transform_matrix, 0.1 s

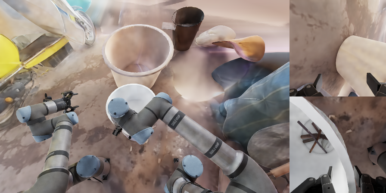R 186 101 343, 13 13 -98, -91 40 -6, 47. L 400 441 303, 68 -40 -62, 65 -8 76, 88. Camera -88 -49 1058, 56 2 -83, 0 -100 -2
right matrix: -0.388 -0.913 0.129 0.186 -0.905 0.403 0.133 0.101 -0.173 -0.065 -0.983 0.343; gripper: 0.047
left matrix: 0.351 0.647 0.677 0.400 0.914 -0.081 -0.397 0.441 -0.202 0.758 -0.620 0.303; gripper: 0.088

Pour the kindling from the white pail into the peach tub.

right matrix: -0.388 -0.913 0.128 0.185 -0.905 0.403 0.133 0.100 -0.173 -0.065 -0.983 0.338; gripper: 0.007
